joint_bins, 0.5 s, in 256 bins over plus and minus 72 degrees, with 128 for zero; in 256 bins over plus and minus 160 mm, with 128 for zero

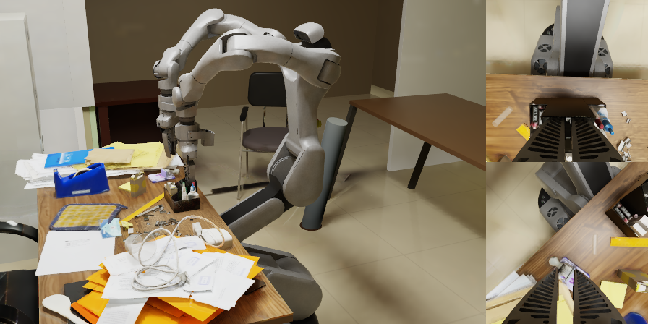R joints 45 -58 -148 -113 8 5 62, 186 -271 117, 0 -1 -100, 67 74 -1, 27. L joints -28 8 131 -95 -15 -12 -53, 166 -28 66, 0 1 -100, -6 100 1, 9. Base. Camera 559 1747 818, -30 -89 -34, -95 32 0

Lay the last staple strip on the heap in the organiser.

128 128 128 128 128 128 128 59 130 127 128 130 129 128 129 31 128 128 128
